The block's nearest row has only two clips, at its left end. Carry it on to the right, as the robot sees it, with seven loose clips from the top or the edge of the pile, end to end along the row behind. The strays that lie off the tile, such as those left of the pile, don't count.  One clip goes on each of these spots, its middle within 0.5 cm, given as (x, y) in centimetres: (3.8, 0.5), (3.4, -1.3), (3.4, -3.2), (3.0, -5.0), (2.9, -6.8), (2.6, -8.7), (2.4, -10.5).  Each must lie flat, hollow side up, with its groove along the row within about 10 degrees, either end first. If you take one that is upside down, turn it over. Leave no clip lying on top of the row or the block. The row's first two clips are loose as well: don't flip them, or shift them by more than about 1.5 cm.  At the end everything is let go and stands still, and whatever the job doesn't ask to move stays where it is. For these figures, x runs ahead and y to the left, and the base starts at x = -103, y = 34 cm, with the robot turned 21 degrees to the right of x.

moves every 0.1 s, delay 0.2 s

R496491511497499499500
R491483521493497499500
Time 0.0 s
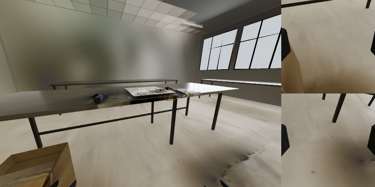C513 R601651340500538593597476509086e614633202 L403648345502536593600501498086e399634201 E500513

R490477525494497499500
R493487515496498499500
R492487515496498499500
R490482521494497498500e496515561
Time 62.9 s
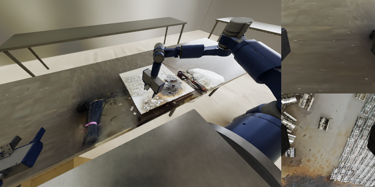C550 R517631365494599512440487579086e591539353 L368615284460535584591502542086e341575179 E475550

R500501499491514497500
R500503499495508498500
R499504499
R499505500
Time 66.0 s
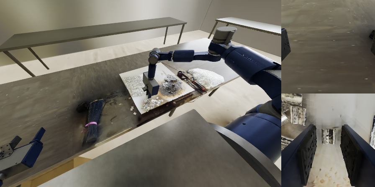C550 R517640364499600500462500592025e586546355 L368615284460535584591502542086e341575179 E475550

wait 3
R500499500
R500498500
hold
hold
R500500500
R500500500500500500495
R500500500500500500495
R500500500500500500489
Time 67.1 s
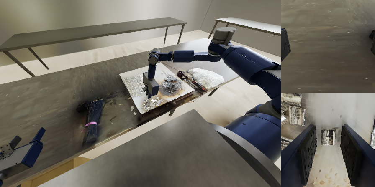C550 R517641364499600500462500592022e586546355 L368615284460535584591502542086e341575179 E475550

R500500500500500500489
R500500500500500500492
R500500500500500500493
R500500500500500500494
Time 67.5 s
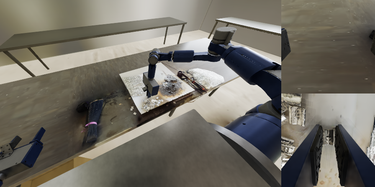C550 R517641364499600500462500592012e586546355 L368615284460535584591502542086e341575179 E475550

R500500500500500500495
R500499500500500500495
R500499500500500500505
hold
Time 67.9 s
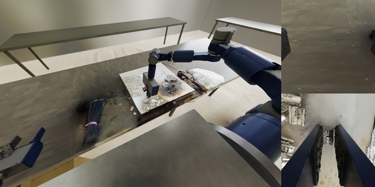C550 R517641364499600500462500592012e586546355 L368615284460535584591502542086e341575179 E475550

hold
hold
R500495500
R500491500
R499487500
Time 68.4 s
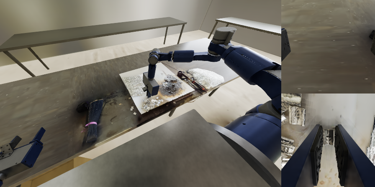C550 R517641364499600500462500592012e586546355 L368615284460535584591502542086e341575179 E475550

R498482501500501500500
R492486505
R486491508500502500500
R491495505
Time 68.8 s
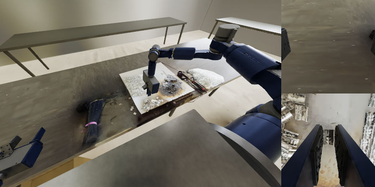C550 R515635365499600500463500593012e585544354 L368615284460535584591502542086e341575179 E475550

R493500504
R490503505
R492502503
R495503501500501500500
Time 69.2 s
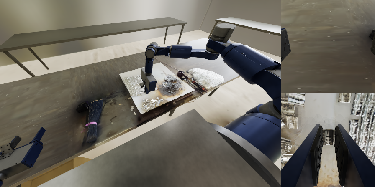C550 R511634368499600500464500593012e581544354 L368615284460535584591502542086e341575179 E475550

R495504502
R496504502500501500500
R496503501
R497503501
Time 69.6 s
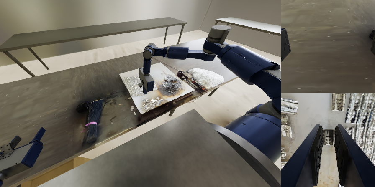C550 R509635368499600500465500594012e578545354 L368615284460535584591502542086e341575179 E475550

R497503501
R498502500
R498502500
R497503501
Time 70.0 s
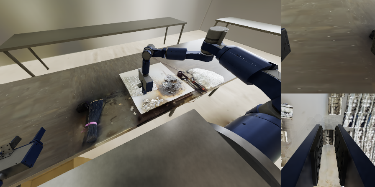C550 R508637369499600500466500594012e577546354 L368615284460535584591502542086e341575179 E475550

R498502501
hold
hold
hold
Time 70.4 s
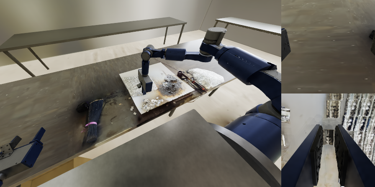C550 R507638369499600500466500594012e576547354 L368615284460535584591502542086e341575179 E475550

hold
R498501500
R496503500
R497502500
R498502501
R497503501
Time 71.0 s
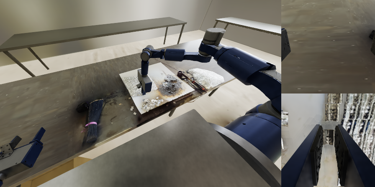C550 R506638369499600500466500594012e575547354 L368615284460535584591502542086e341575179 E475550

R498502500
R498501500
R498501500
R498501500
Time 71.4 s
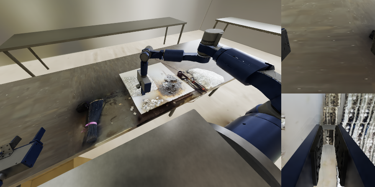C550 R505639369499600500466500594012e574548354 L368615284460535584591502542086e341575179 E475550

hold
hold
hold
hold
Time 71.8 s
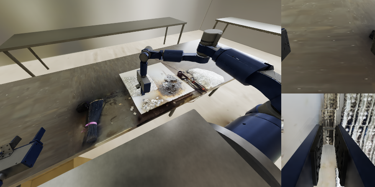C550 R505640369499600500466500594012e573548354 L368615284460535584591502542086e341575179 E475550

hold
R500500500500500500514
R500500500500500500507
hold
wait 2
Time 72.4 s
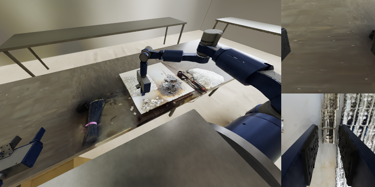C550 R505640369499600500466500594020e573548354 L368615284460535584591502542086e341575179 E475550

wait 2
R500495500
R500491500
R501486499500503500540
R501481498500504500540
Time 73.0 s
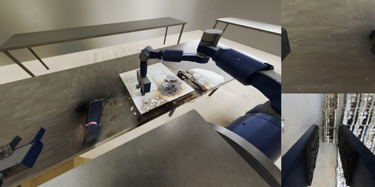C550 R505638370500600500466500594020e574547354 L368615284460535584591502542086e341575179 E475550

R507482489500504500540
R513485481500504500526
R509492489500502500508
R508498490500502500500
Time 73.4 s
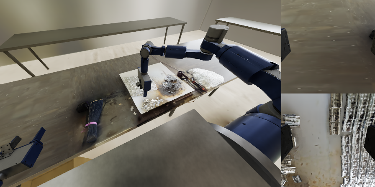C550 R507631365499600500472500596084e576544354 L368615284460535584591502542086e341575179 E475550

R510499485500503500500
R507499489
R506500491500502500500
R507501490500503500500
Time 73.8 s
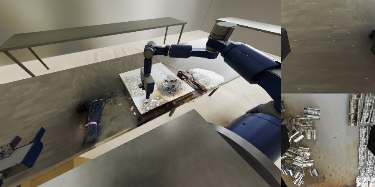C550 R510630360499600500474500597085e581542354 L368615284460535584591502542086e341575179 E475550

R506501492500503500500
R504502494
R503503495500502500500
R503503496
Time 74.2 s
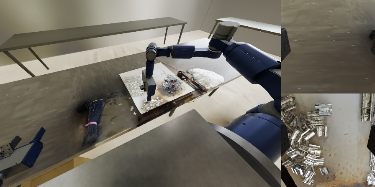C550 R513631357499600500478500598085e583542354 L368615284460535584591502542086e341575179 E475550

R503502497500502500500
R502503499
R500504500
R500504500
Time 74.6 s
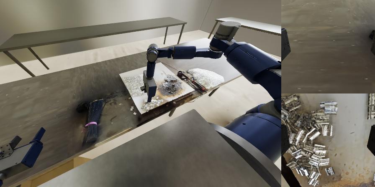C550 R514632355499600500481500598085e584542354 L368615284460535584591502542086e341575179 E475550

R500503500
R500502499
hold
R501500500
